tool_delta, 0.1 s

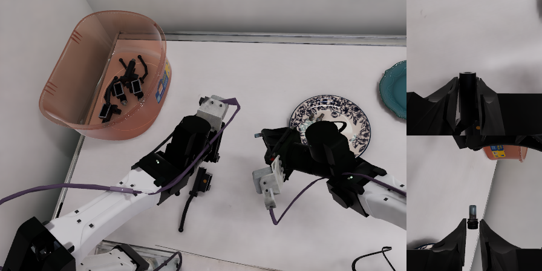R 32 709 311, -80 41 44, -20 -87 45, 15. L -102 737 334, 27 62 74, 91 9 -40, 22. Camera 876, -15 90 42, 99 16 0

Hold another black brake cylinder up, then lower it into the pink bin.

R512524522494499496485 L518517496470510519478
